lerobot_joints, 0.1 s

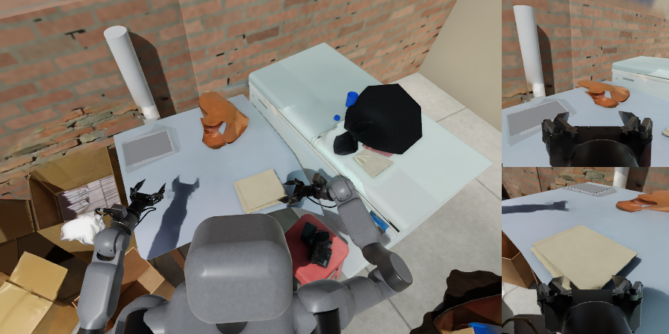R joints -32 37 -2 77 28 -11 -60, 557 -213 34, 34 75 -56, 91 -41 1, 88. L joints 76 -46 -49 -122 -50 34 6, 536 313 218, 92 -28 -26, -28 -96 2, 88. Camera -93 -50 1184, 57 -2 -82, -6 -100 -2
{"right_j1.pos": -32.4, "right_j2.pos": 37.4, "right_j3.pos": -2.1, "right_j4.pos": 76.5, "right_j5.pos": 27.9, "right_j6.pos": -11.2, "right_j7.pos": -59.8, "right_grip.pos": 100, "left_j1.pos": 76.0, "left_j2.pos": -45.7, "left_j3.pos": -48.8, "left_j4.pos": -121.5, "left_j5.pos": -50.3, "left_j6.pos": 34.3, "left_j7.pos": 6.4, "left_grip.pos": 100}

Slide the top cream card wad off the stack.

{"right_j1.pos": -33.3, "right_j2.pos": 36.5, "right_j3.pos": -1.7, "right_j4.pos": 75.0, "right_j5.pos": 28.3, "right_j6.pos": -9.2, "right_j7.pos": -60.7, "right_grip.pos": 100, "left_j1.pos": 76.0, "left_j2.pos": -45.7, "left_j3.pos": -48.8, "left_j4.pos": -121.5, "left_j5.pos": -50.3, "left_j6.pos": 34.3, "left_j7.pos": 6.4, "left_grip.pos": 100}
